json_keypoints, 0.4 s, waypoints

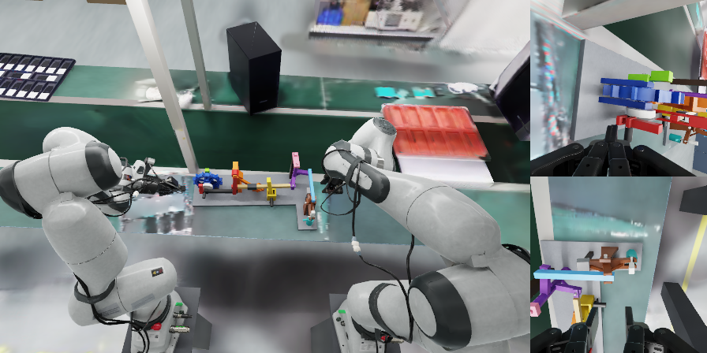R 400 -211 281, 2 25 -97, -100 -8 -4, 32. L 460 351 106, 24 -78 -58, 11 -57 82, 0. Camera -132 6 1185, 53 0 -85, 4 -100 2
{"right": {"points": [398.1, -240.6, 396.8, 426.1, -208.8, 281.5, 374.3, -213.0, 279.5]}, "left": {"points": [431.6, 444.5, 175.6, 461.3, 344.9, 114.6, 459.1, 356.3, 98.3]}}

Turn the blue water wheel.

{"right": {"points": [396.3, -241.3, 396.8, 424.9, -209.3, 281.8, 373.3, -213.1, 279.6]}, "left": {"points": [455.3, 454.1, 128.3, 504.3, 351.9, 87.4, 503.7, 360.8, 69.5]}}
